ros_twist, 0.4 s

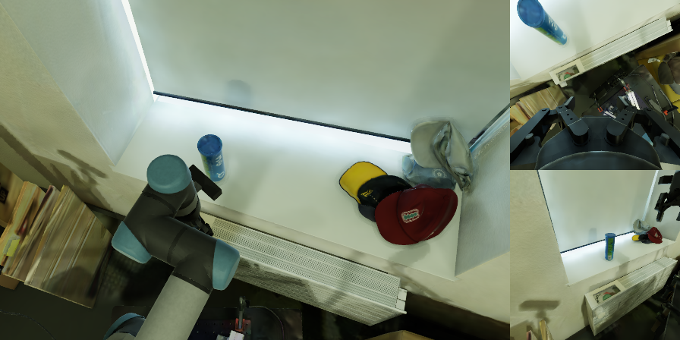R 328 -5 346, 1 0 -100, -67 -74 -1, 85. Camera 12 -168 1257, 46 1 -89, 1 -100 0

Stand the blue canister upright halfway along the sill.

twist: {linear: {x: 0.046, y: -0.015, z: -0.020}, angular: {x: -0.04, y: -0.10, z: 0.04}}
gripper: {position: 0.085}
